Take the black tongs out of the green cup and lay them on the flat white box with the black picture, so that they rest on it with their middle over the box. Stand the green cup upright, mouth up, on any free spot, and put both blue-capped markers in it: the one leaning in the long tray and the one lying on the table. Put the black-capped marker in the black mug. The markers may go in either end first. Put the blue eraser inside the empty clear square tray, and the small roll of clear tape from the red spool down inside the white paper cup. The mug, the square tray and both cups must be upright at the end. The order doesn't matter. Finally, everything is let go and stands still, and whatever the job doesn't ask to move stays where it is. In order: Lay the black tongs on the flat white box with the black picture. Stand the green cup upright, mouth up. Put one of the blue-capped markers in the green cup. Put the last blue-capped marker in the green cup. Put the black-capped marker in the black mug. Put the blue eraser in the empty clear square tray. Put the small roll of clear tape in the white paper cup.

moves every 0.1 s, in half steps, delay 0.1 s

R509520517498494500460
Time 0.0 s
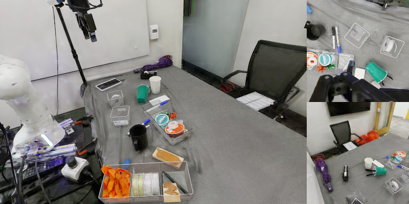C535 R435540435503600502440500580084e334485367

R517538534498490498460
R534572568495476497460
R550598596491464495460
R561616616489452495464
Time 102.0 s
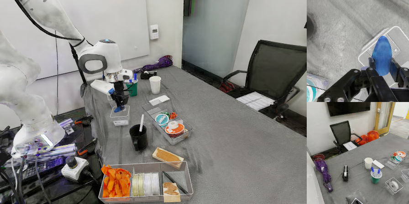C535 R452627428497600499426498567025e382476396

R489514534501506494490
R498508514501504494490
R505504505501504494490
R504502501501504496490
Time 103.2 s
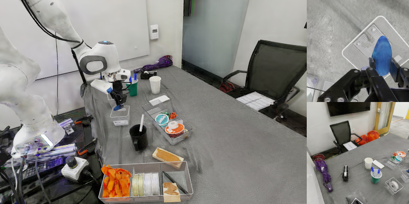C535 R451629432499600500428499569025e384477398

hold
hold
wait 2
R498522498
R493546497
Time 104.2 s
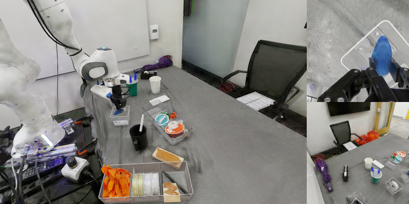C535 R449640430502600499427502568025e395480397

R501570506
R507554509
R511534508
R513520506
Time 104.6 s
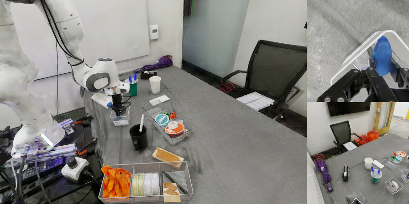C535 R448648431500600501427499569025e405485397

R513512504498500500514
R512508502498500500509
R512506500498500500509
R512506500
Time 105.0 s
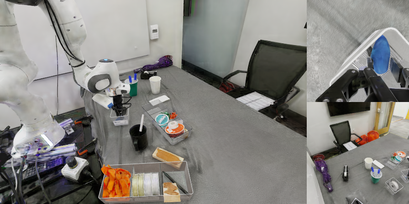C535 R448649431500600501428499569034e407486398

R508506499
R506506499
R502504500
hold
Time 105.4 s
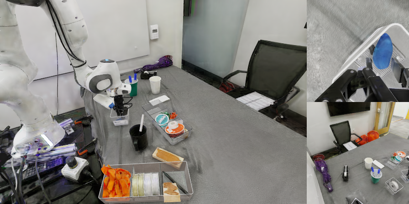C535 R449649431500600501428499569034e408486399

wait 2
R499498496
R499498496
R499498496
R499498496
hold
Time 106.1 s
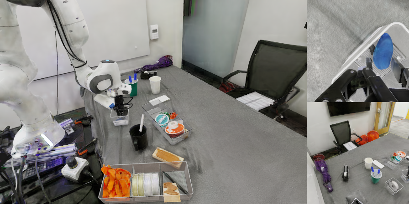C535 R449650431499600500427499569034e409487399

hold
hold
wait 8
R500472498
R500448498
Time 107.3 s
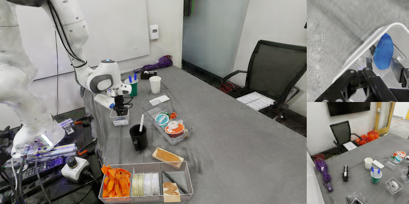C535 R450650431499600500428499569034e407485398

R498414498
R495386495
R512388482506480497500
R530398467511464494500
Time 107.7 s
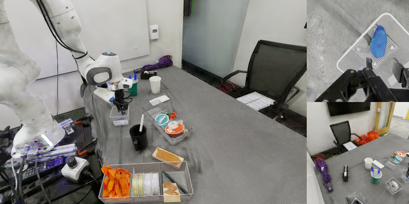C535 R451637433497600502428497570034e396481397

R572418449523444493533
R608436436533428493533
R638454432540418494531
R662464432546408495522e596524450
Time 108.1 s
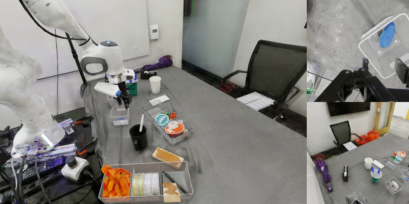C535 R461625426498599512413493548052e387477395

R680474434552402495514e632542437
R691488436556400496506e665560424
R699504437558400498500e693586410
R703520438558404498500
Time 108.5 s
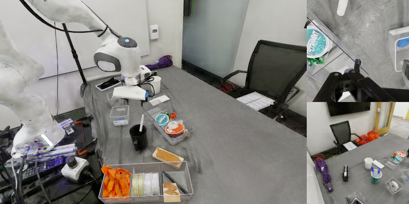C535 R482617416490595530401488502067e398482388

R702538441554410498500
R698552443548414497500
R679560450540428498500
R665564456534440497500
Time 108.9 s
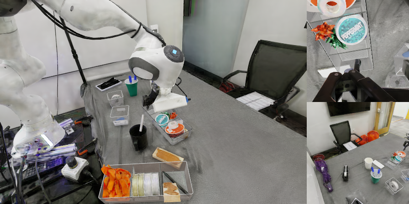C535 R505617407473586544409493459067e420496377

R638558464526458496500
R609552472520470497500
R572546484514482498500
R548538493508488499500
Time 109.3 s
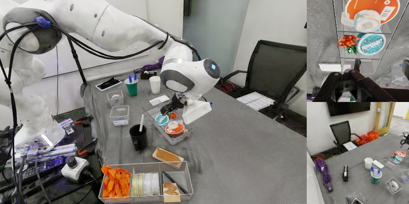C535 R520621402466581548417499444067e435513371

R530532500504492497500
R521528503502494498500
R514526502
R510526503
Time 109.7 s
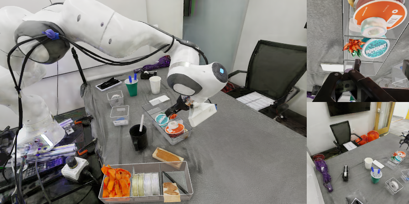C535 R523622402465581548418499442067e438518371

R508526501
R506520499
R506512499
R504502499
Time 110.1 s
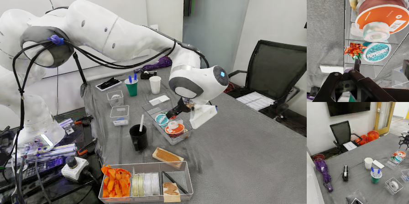C535 R524626402465580548419500441067e439520371

R502496500
R500494500
R496494501
R496496501
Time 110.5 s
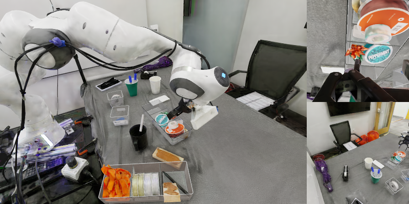C535 R525626402465580548419501441067e439521370

R494498499
R494498499
R494498499
R496498499
R496498499
R496498499
R496498499
R496498499
R496498499
R496498499
R496498499
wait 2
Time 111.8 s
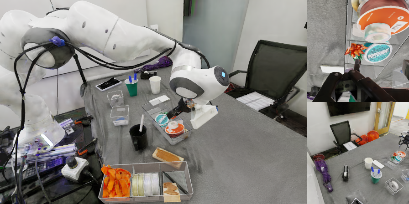C535 R524625402465580548420500441067e439521371

hold
hold
hold
hold
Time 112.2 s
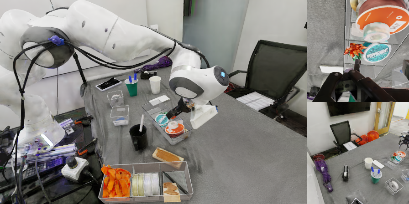C535 R524625402465580548420500441067e439521370

hold
R501526504502502502500
R501552506
R499574510505502503500
R504592514
R506586513
R510572513
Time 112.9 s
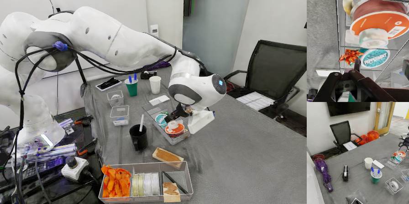C535 R521634402462579549419497442067e440524370

R512556510
R516544510
R516538510501498494500
R516538510501498494500
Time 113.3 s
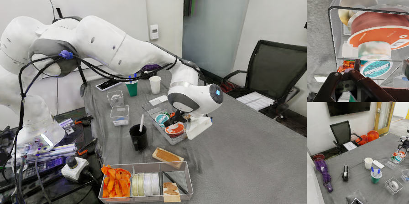C535 R520639403462578550419497442067e442527370

R515532508
R515528506
R515526506
R515526506
R515526506
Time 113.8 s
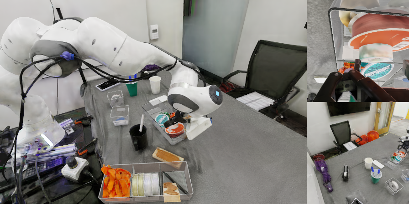C535 R520640404462578550419498442067e442527370

R515526504
R514524502
R512524500
R512522498
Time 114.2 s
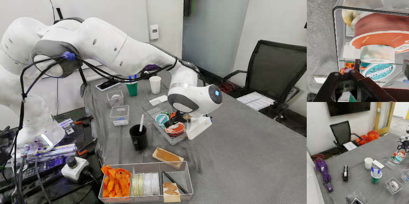C535 R521641404463579549419499441067e442527370

R512522498
R514496496
R517472491
R520436487
R522404483
R516396484
R508402485
R501430490503502506500
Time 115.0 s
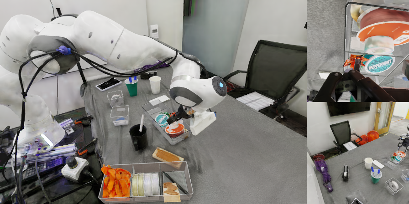C535 R525630402465580549420501440067e441524370

R495456497503502508500
R492474501503504508500
R494482503503504508500
R494482503503504506500
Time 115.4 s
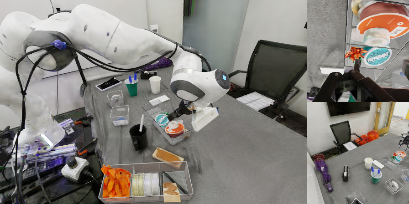C535 R525627401465580548420501440067e440523370

R494482503503504506500
R496482503503502506500
R501484504
R503488504
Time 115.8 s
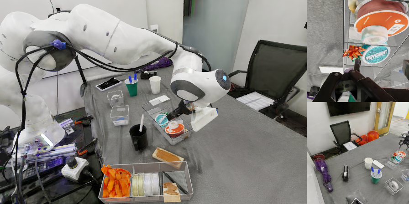C535 R524626401463579549419499441067e440523370

R505494503
hold
hold
R500504502
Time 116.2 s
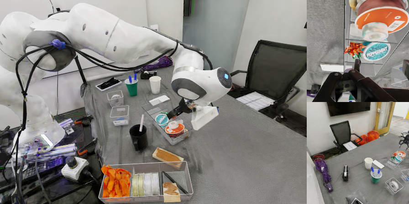C535 R524625401463579550419499441067e440523370

R500504502
R500504502
R500504500
R500504500
R500504500
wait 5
R503526504
R503552510497500496500
R502576512
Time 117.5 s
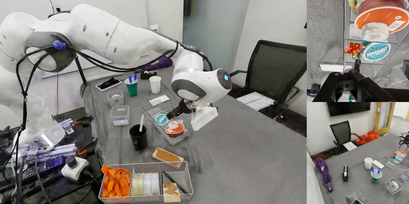C535 R524626402463578550419499441067e440524370

R500594514495500495500
R496582513495500497500
R493566509495498497500
R494548503495496495500
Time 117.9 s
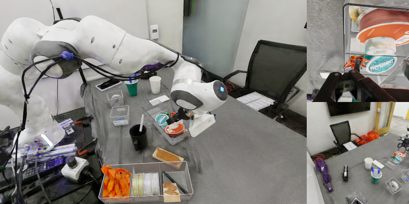C535 R523638404463578551418499443067e442528370

R496538499495496495500
R497532496495496493500
R497530496495494493500
R495524497495494495500
